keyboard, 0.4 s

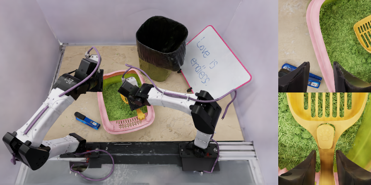R -19 844 384, -16 89 43, 91 -3 41, 24. L -204 707 426, 2 75 66, 100 2 -6, 36. Camera 946, 0 88 48, 100 0 0

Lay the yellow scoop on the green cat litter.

R> f1 s1 z22
